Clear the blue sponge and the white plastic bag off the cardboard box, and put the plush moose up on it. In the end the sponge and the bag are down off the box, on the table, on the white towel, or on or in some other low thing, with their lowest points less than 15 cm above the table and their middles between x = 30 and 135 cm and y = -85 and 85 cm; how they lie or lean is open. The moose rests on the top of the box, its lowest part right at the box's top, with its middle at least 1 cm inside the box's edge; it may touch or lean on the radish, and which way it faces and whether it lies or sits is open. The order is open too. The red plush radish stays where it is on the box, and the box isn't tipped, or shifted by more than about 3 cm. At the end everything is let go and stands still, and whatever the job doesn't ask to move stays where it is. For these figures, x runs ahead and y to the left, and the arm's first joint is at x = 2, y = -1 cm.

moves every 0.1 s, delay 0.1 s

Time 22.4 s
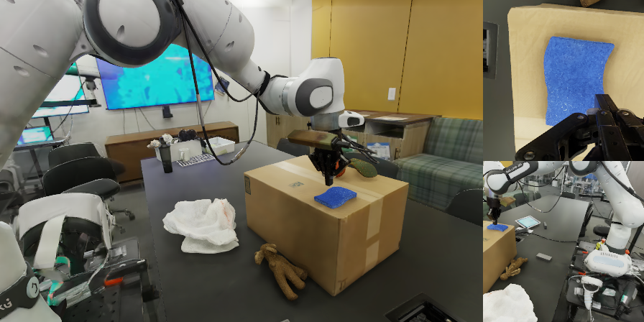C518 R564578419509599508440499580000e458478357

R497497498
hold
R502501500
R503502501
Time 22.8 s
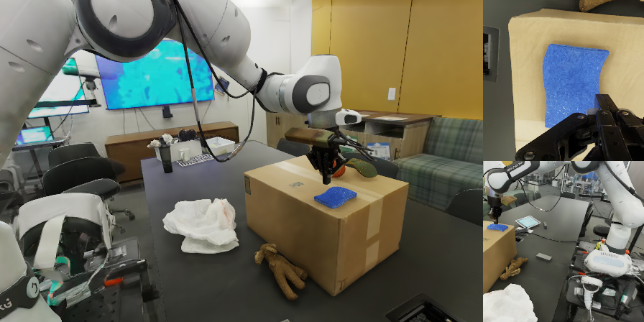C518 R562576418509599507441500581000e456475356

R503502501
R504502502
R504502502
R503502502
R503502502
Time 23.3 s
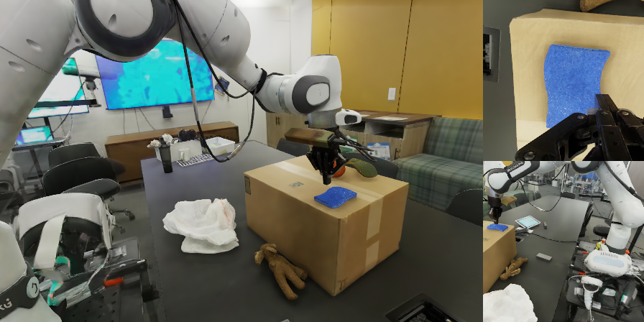C518 R562576417509599507441500581000e456475356

R502502502
R502502502
R502502501
R502502501
R502501501
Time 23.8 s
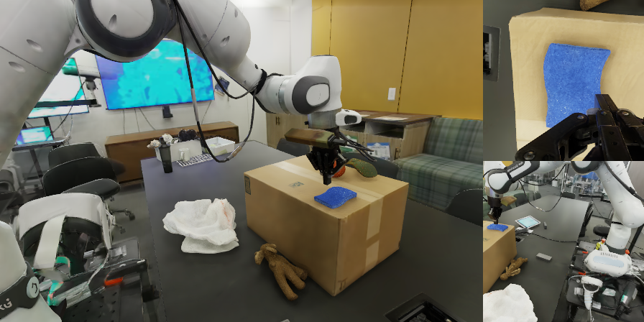C518 R562577418509599507441500581000e456475356

hold
R502499501
R502499501
hold
hold
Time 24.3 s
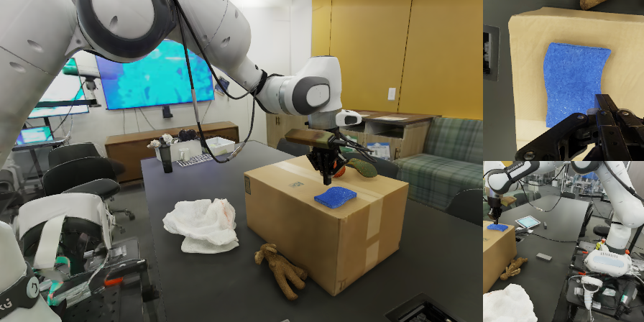C518 R563577418510599507441500581000e457476356

hold
hold
hold
hold
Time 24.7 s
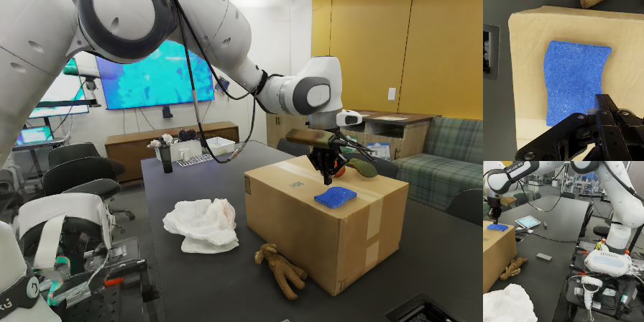C518 R563577418510599507441500581000e457476357

hold
R502502496500500500540
R504505493500500500540
R504505494500500500540
R506506493500500500540
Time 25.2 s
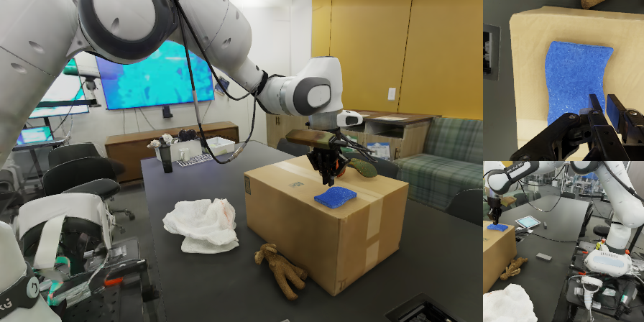C518 R563577417510599507442500581017e457476357

R507506493500500500540
R508505493501500500540
R509506492501500500540
R509505492501499500535
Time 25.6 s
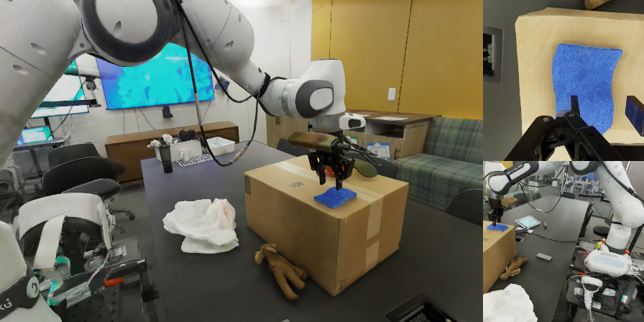C518 R565579416509599506442500582054e458477356

R509505493501499500526
R507504495501499500516
R505503497500499500507
R503502498
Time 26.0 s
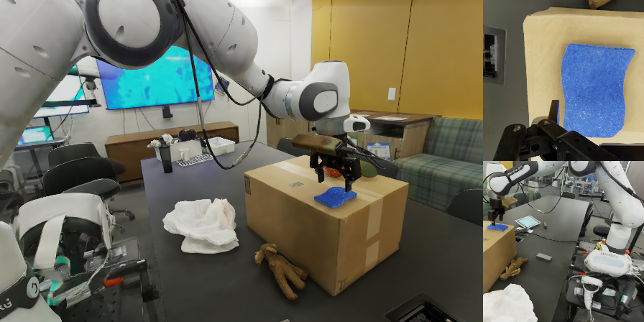C518 R566580414509599506443500582085e459479356

R502501499
R502500498
R501499498
R501500498
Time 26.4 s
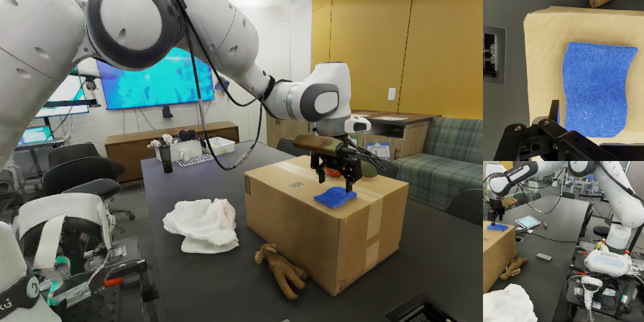C518 R567581414509599507443500582084e459479356

hold
hold
hold
hold
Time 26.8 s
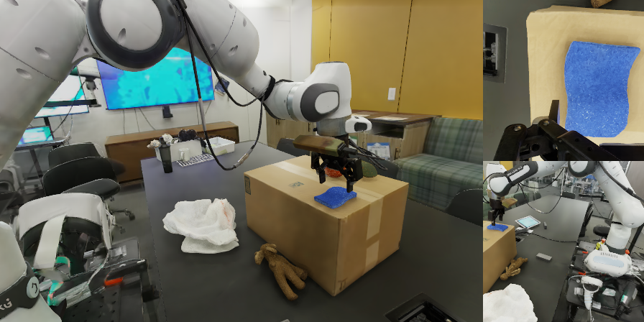C518 R567581413510599506442500582084e460479356

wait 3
R500507501
R500513501
R500516502501499500500
R502517502
R503514503
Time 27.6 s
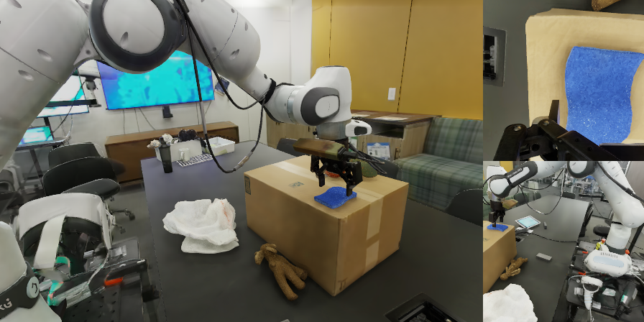C518 R567583413508599506442500582084e460480356

R505512504
R505510504
R505509505
R505509505
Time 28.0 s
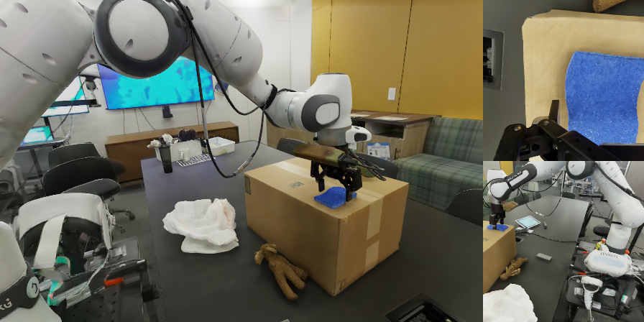C518 R567588413508600506442500581084e461482356

R505507504
R504504504
R504502504
R504500504
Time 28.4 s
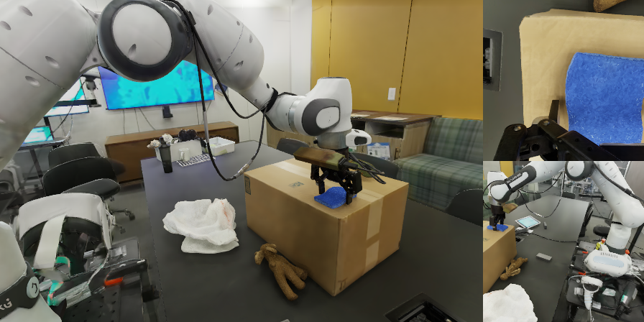C518 R567590413508600506442500581084e462484357

R504500504
R504500504
R502501503
R501501502
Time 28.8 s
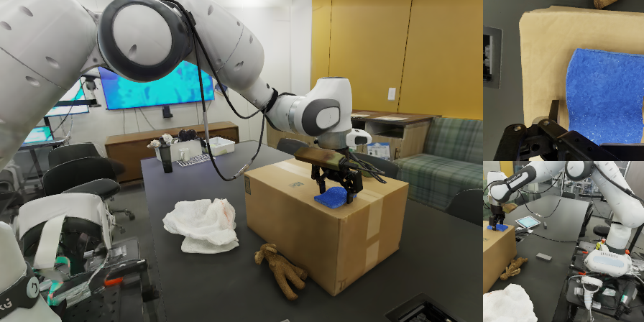C518 R568590414509599507442500581084e462484357

hold
hold
hold
hold
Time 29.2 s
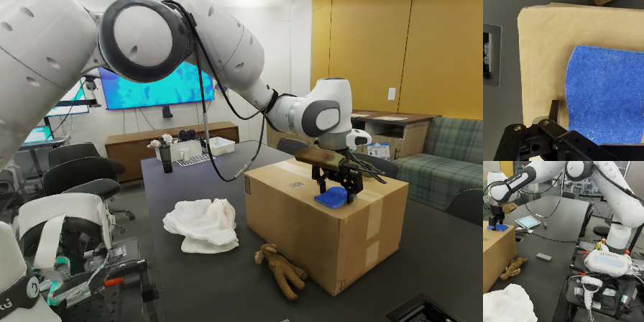C518 R568590414510599507442500581084e462484357

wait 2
R499500499500500500460
R499500499500500500460
R499500499499500500460
R498500500499500500460
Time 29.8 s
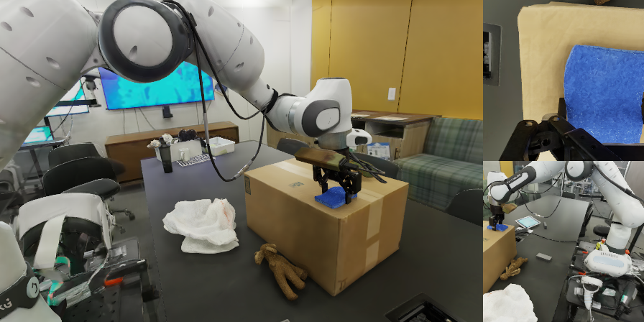C518 R568590414510599508442500581071e462484357

R496503501499500501460
R497502501499500501460
R497502500499500501460
R497502500
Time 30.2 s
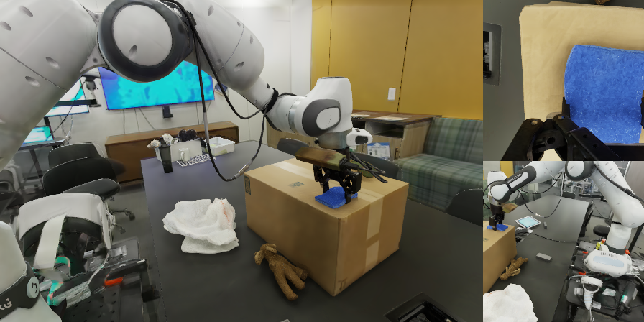C518 R569589414510599508442500581065e462484357

R497502500
R497502500
R498502499
R497494499
R497486499
R495475497
R492464496
R493460494
R492459492
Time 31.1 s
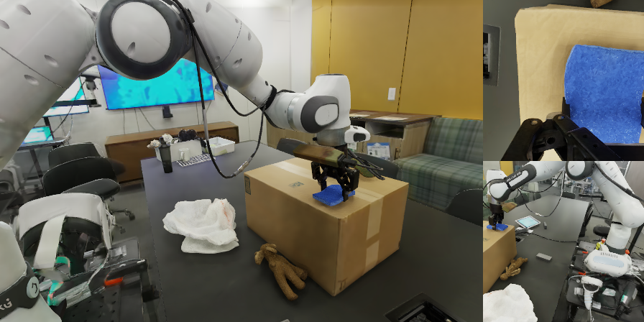C518 R567588415509599507441499581065e461483357

R493468492
R494477492
R496484493
R498488494
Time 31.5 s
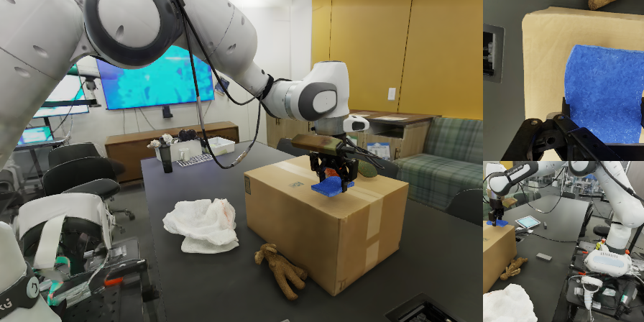C518 R566580414509599507441500581065e459478356

R499489494
R500488495
R500488495
R500490495
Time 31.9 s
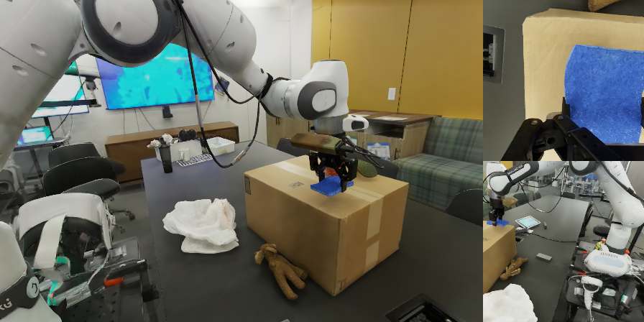C518 R565579414509599507441500581065e458477356

R500495496
R500499498
hold
R500503501
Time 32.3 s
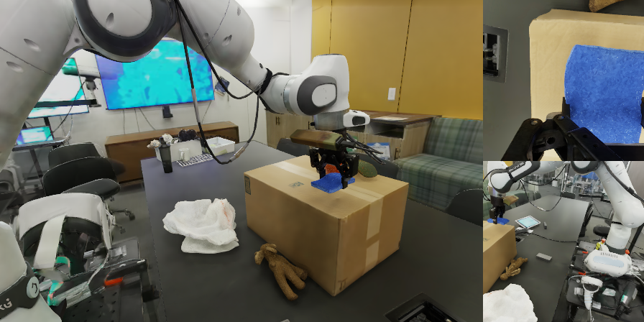C518 R565577413509599507442500581065e457475355

R501502502
R502501502
R502501502
R502501502
R502501502
R502501502
R502501502
R500501492500499499490
R498501482500497499490
R494501462500495499490
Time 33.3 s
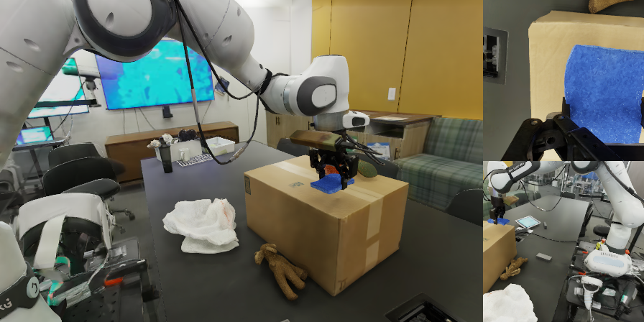C518 R565577412509599507442500581065e457475354

R491499446501493499490
R486496428501490499490
R481494417501489499490
R476494413501487498490
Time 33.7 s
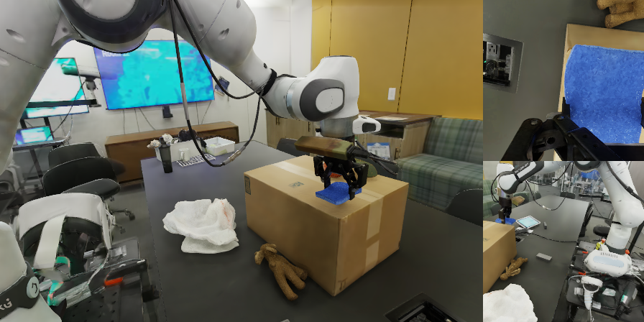C518 R564579397507600506438500579065e456471349

R473495413502487498490
R471508419502485498490
R472521425502484498490
R476543442501484498490
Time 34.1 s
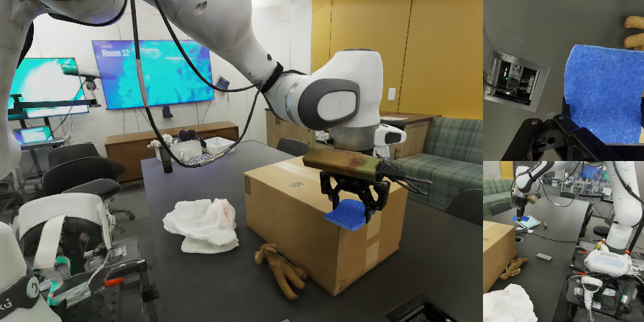C518 R560580370506600507430499572065e452463338

R481561458501484497490
R486574477501485497490
R493583490502485497490
R498588496502486498490
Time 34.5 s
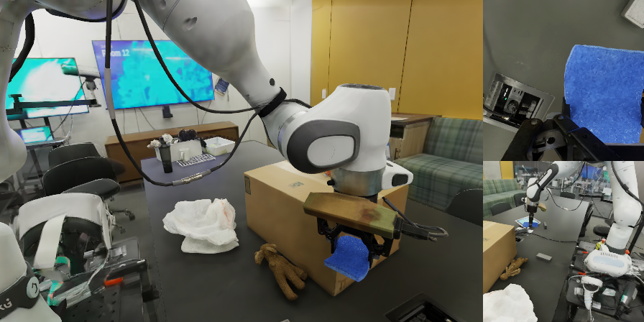C518 R554597355505600508422499562065e455465333

R502590497502486497490
R506588497502487497490
R509586496502487497490
R512576497502489497490
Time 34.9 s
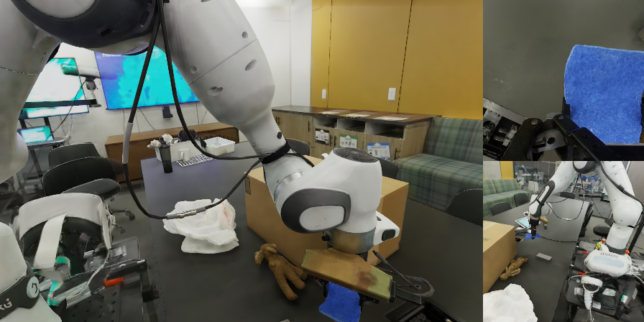C518 R550620353503600509416498554065e464476332

R514568499502490496490
R515556501501492496490
R514549503501494496490
R513537504501496496490
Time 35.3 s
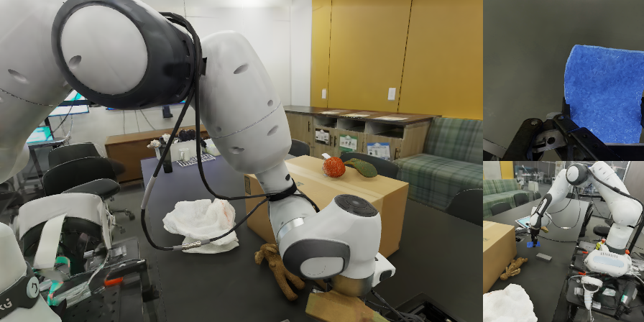C518 R550643351502599510412497548065e472492331

R513529504501496496490
R512523504501496496490
R511519503501496496490
R510513503501496496490
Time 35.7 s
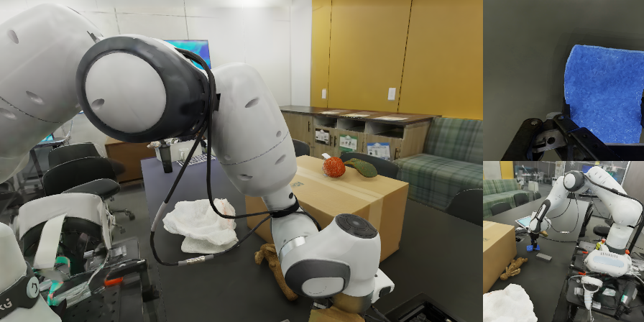C518 R551652352502599510412497547065e475500331

R509508503501496496490
R509504503500496496490
R508502503500497496490
R508501503500497496490
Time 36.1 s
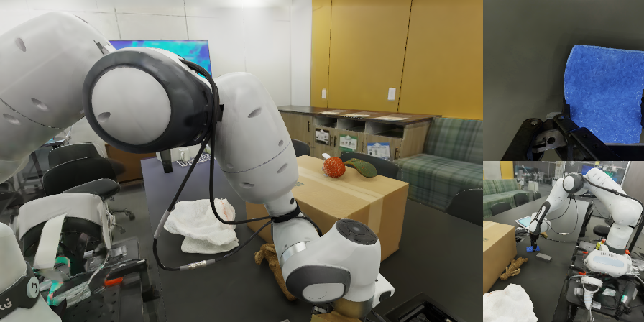C518 R551654352502599510412497547065e475503331

R507501503500497496490
R505502503501497497490
R503502502
R502502500501499499520
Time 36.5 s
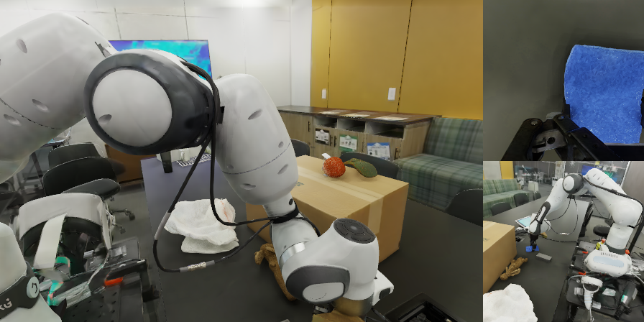C518 R553654352505599510411500545065e475503331

R501502499500500500520
R501501499500500500520
R500500500500500500513
hold
